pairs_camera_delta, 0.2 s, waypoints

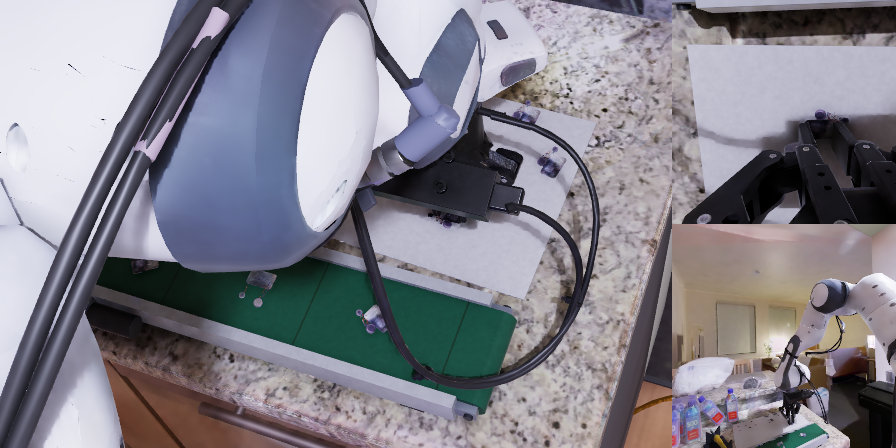R 105 -19 1000, 17 53 83, -90 -25 35, 21. Camera 863, -16 -52 -84

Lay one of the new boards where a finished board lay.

position x=-1 y=-3 z=-1 rotation rx=+0.5 ry=-1.3 rz=-0.7 grip=-21
